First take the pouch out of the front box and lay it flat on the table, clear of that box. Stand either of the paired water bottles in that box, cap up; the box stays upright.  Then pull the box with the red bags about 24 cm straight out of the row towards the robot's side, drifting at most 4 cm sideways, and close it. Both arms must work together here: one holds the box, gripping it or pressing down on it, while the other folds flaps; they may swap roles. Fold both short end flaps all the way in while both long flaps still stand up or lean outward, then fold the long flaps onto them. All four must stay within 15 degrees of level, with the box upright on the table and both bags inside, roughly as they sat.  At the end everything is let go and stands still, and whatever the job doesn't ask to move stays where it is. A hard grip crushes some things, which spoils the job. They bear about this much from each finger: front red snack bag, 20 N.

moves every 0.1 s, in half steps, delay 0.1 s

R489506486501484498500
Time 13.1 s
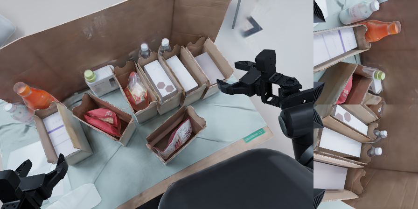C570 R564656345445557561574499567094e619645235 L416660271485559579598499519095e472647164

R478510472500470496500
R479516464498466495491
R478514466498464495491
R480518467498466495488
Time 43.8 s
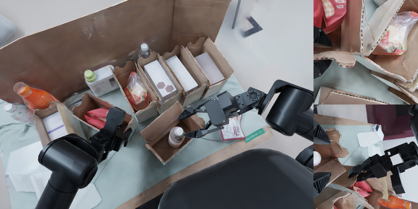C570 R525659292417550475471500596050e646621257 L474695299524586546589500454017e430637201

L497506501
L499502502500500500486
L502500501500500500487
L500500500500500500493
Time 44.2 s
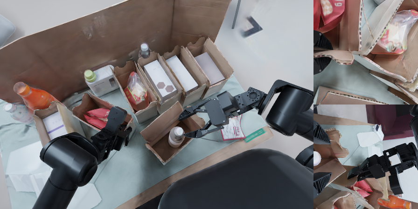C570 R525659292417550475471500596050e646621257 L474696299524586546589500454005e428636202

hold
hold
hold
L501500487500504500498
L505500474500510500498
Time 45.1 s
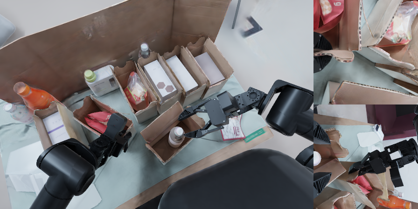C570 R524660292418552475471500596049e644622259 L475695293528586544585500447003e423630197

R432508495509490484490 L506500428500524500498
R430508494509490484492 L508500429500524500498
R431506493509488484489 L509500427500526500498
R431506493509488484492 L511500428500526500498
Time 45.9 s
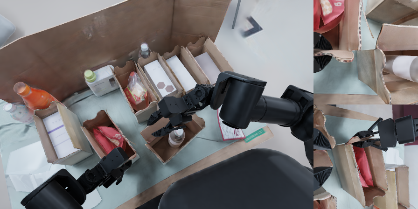C570 R498664291437573474459497591029e614633291 L477696265540586532561501421003e413609181

R434514496508490482489 L539500434499510497498
R433512498508490482492 L544500437
R435514497509490480489 L547500436
R436516500511490481492 L547498436
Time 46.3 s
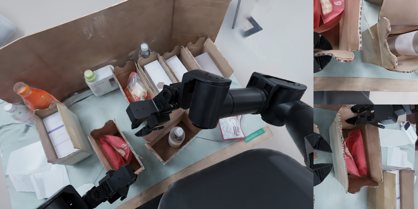C570 R484667290449582474452498588018e592630303 L484696253542586530557501418003e412605177

R464510501507494490495 L530498459
R471510502505496489495 L527500464
R464514501504494486500 L525500465
R460510501507494490500 L530498459
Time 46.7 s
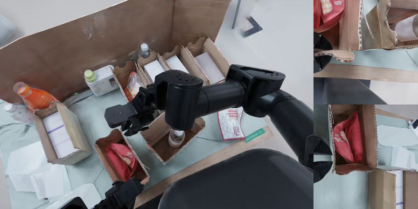C570 R475668290458588476448499585009e577625307 L489696246542586530557501418003e412603174

R480508504505498494500 L520498472
R485508500503498493494 L515500481
R482508501501498492494 L511500485
R480506500502496495500 L515498482
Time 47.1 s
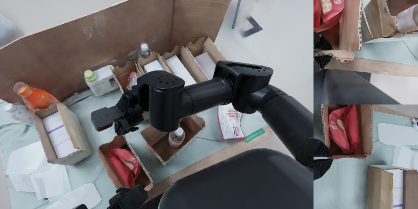C570 R470669290463590478446499584001e568622309 L492696241542586530557501418003e413603173

R486508502502498495500 L513498482
R489508499 L511498485
R489506499502498496500 L509500489
R491506500502498495500 L510500487
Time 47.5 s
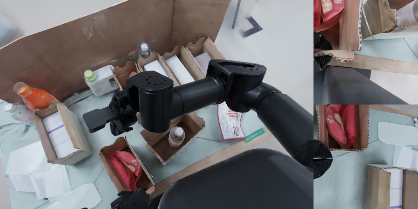C570 R467670290466592478445499583000e563620309 L494696239542586530557501418003e413603172

R489504499502498495500 L510498487
R493506501 L509498489
R497506501 L506498492
R502504501e500492504 L504498495
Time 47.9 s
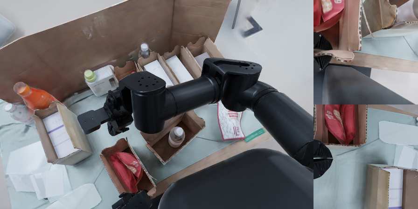C570 R465670290468593479444499583000e560618309 L495696237543586530557500418003e413603172

Re502492505 L503498497
R500502504 L503498497
R502504501 L503498497
R503504499
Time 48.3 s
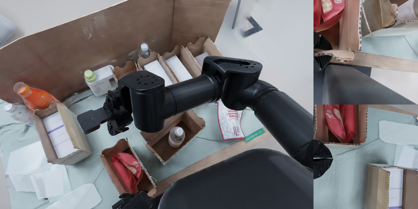C570 R464670290468593479444499583000e560617309 L495696237543586529557500418003e413603172

hold
hold
hold
hold
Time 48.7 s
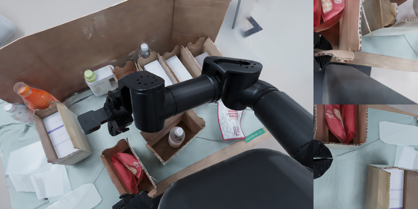C570 R465671290469593479444500583000e560617309 L495696236543586529556500417003e413603172

R496526498
R494554495
R498568486
R500564480
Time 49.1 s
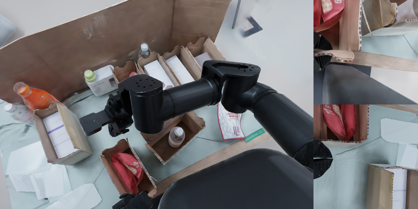C570 R464677290468593479444499583000e560620307 L496695236543586529556500417003e413603172

R514540465
R530520450498502499500
R534512445
R532514449
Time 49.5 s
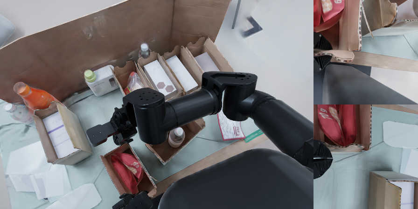C570 R467685283469593480445500583000e562626303 L496695236543586529556500417003e413603172

R526526461
R521538472
R516534485
R506522492
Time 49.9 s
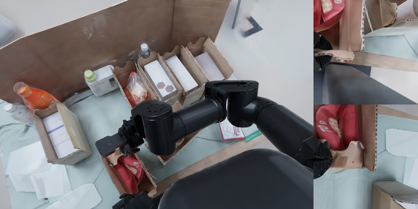C570 R472691277469593479445500583000e566631301 L496695236543586529556500417003e413603172

R500508500 L500500500500500500514
R502506501 L500500500500500500510
R503504499 L500502500500500500507
R503504499
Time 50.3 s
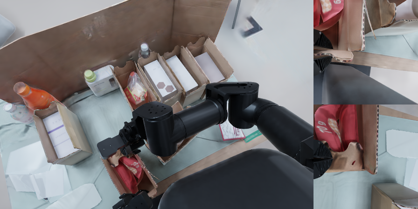C570 R472692276468592479444500583000e567632300 L496695237543585529556500417011e413603172

R502504501
R503504499
hold
L500472500499500502512
L500440500499500502512
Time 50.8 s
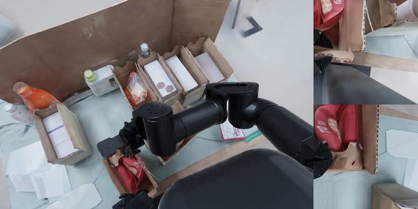C570 R472692276468592479444500583000e567632300 L496695236543586529557500418013e413602172

L503448508503500499509
Re499492508 L490468522503500499510
Re499492508 L479472532500500500508
L473490545502500501505
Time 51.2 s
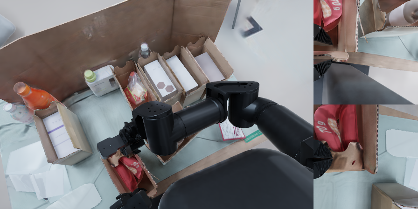C570 R472692276468592479445500583000e567631300 L495686238543586528557498418026e411598173

L473512545
L478530534
L485534524
L494522508
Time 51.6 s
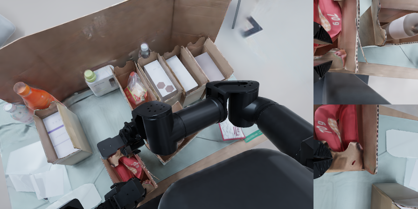C570 R472692276468592479444500583000e567631301 L490689245542586529557500418029e411600174

L497506501
L496470500502502496489
L491442500504500495489
L485428504506500496492
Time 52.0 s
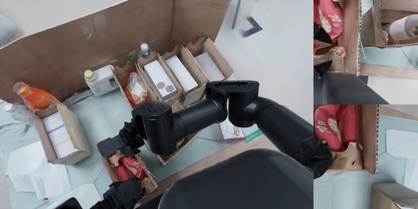C570 R472692276468592479444500583000e567631301 L489687245544585529557499418025e411596174

L478430501508502493488
L466434498509502491490
L468452494505500494493
L455478488504498495500
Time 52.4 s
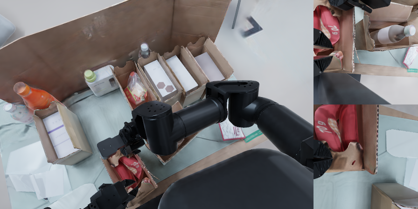C570 R472692276468592479444500583000e567631301 L485673245549580533556500417012e411576170

L446490480507500490500
L433500474505498489500
Re498490510 L432506471504498491500
Re498488510 L438518476505498494490e502484505
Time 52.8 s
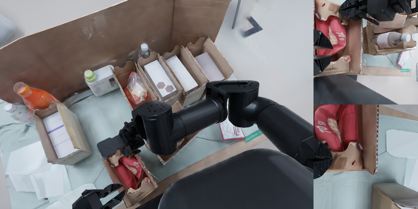C570 R472692276468592479444500583000e567631301 L474670242556574538556500417010e414562168

L441532480503498493490e494510508
L459550488501500494495
L476562496
L504552511
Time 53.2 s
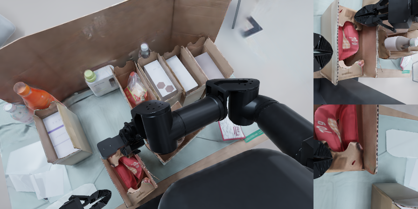C570 R472692276468592479444500583000e567630302 L464677239558571540556500417000e413565168

L520544520
L537524530
L539508531
L537496526
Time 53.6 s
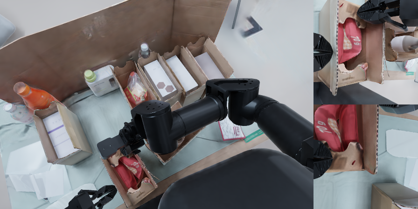C570 R472692276468592479444500583000e567630302 L468686243558571539557499418000e411576169

L529500522
L527504519
L523504517
Re498488510 L518502513
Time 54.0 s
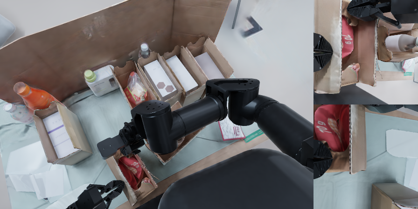C570 R472692276468592479444500583000e566630302 L474687247559571539557499418000e410581170

Re497488512 L513502510
L509504509
L507506508
L506510507
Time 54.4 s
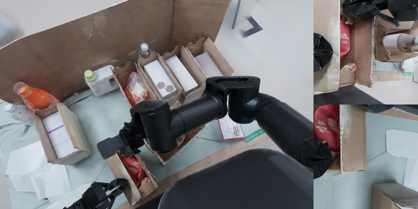C570 R472692276468592479444500583000e566628303 L476688248559571539556499417000e410584170

L504512506
L503506503
L499502502
hold
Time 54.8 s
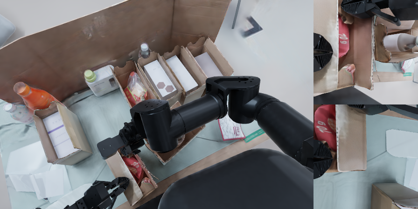C570 R472692276468592479444500583000e566628303 L477689249559570540556499417000e410586170

hold
hold
hold
R502472501 L500502500
R500442500 L500504500
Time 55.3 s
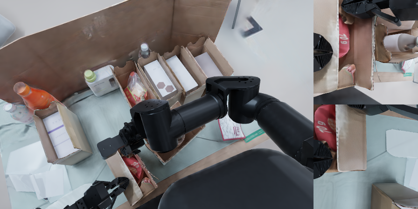C570 R473692276469593479445500583000e566628303 L477689249559571540556499417000e410586170

R494420499 L500504500
R489444499
R499448506 L503502499
R512434512 L503504499
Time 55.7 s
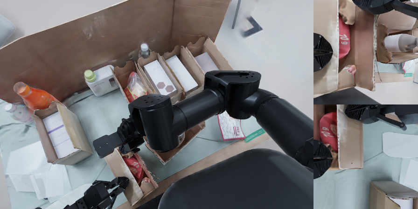C570 R473682276470593479445501583000e564624306 L477690249559571540556500417000e410587170

R505430518501500507500 L501506498
R521458527499500508500 L500506500
R540480538497500507500 L500506500
R546488543497500507500 L499506497
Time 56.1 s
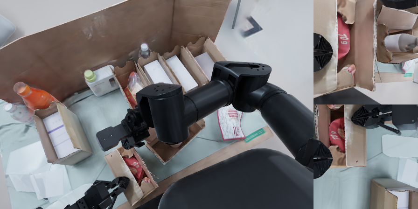C570 R478673280467592478445500583000e570620310 L477690250559570540556500417000e410588171

R546492539497498507500e580474523 L499504497
R530520525e560484512 L499504497
R511542518 L497504497
R498556495 L497504497
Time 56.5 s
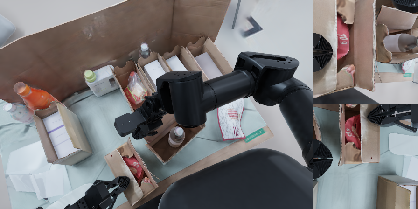C570 R486675287464590476444500583000e583618313 L477690250559570540556500417000e410588171

R487554490 L499504497
R463530474 L499504497
R449510463 L499504497
R441500460 L499504497
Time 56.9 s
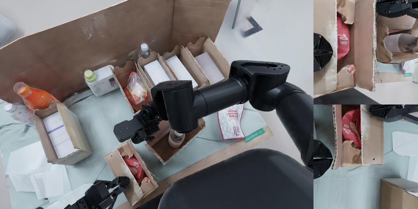C570 R482685284465590476444500583000e580622310 L477690250559570540556500417000e410588171

R444504464
R451508469
R456514471
R472520480
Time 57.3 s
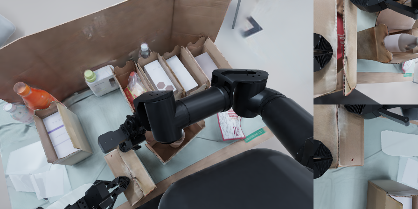C570 R471687277464590476444500583000e569625306 L477690250559570540556500417000e410588171

R482522487
R489510495
R493498497
R496472500498500504514 L499482497499498502514
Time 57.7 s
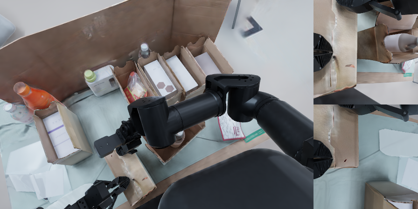C570 R468691275465590476444500583000e565627304 L477691250559570540556500417000e410587171

R496450500500500504505 L497460497499498502505
R501426507501500503519e495464526 L490438493503502499518
R507416510501500503516e497456531 L482426492503502499515
R508408521502500505537 L474424486503500499537
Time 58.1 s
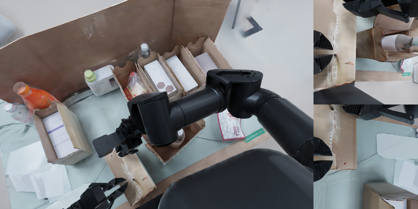C570 R470682275465590475444501583012e565624306 L475683247558571539557499418011e411579170

R514410517500500504529 L474422486503502499530
R506442511501500503519 L484454491502502501520
R496474505501500503507 L499482502503500499507
R496492498 L507492503
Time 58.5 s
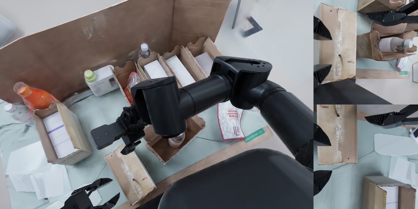C570 R472669278464590476445500583043e566618310 L470673244558572539557499418044e413564168

R497492497 L505492504
R498492499 L504492506
R498492499 L504494506
R497494501 L503494503
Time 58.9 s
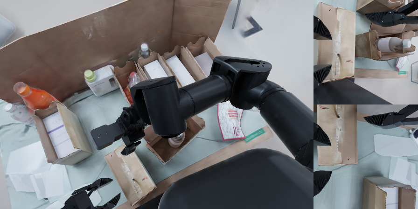C570 R472669278464590475445501583044e566618310 L470673244558571540557499418045e413564168

R497496501 L504496502
hold
hold
hold
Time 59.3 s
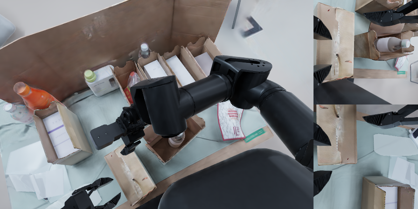C570 R472669278464590475445500583044e566618310 L471672245558571540557499418045e413564168

hold
hold
hold
hold
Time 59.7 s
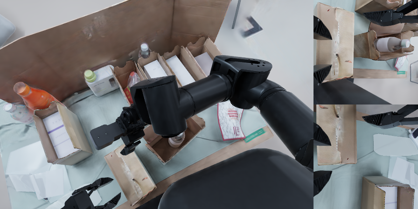C570 R472669278463590475445500583044e566618310 L471672245558571540557499418045e413564168

hold
hold
hold
hold
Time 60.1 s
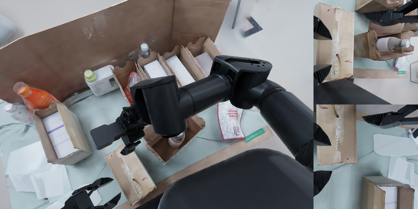C570 R472669278463590475445500583044e566618310 L471672245558571540557499418045e413564168

hold
hold
hold
hold
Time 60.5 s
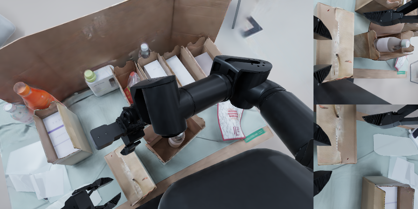C570 R472669278463590475445500583044e566618310 L471672245558571540557499418045e413564168

done
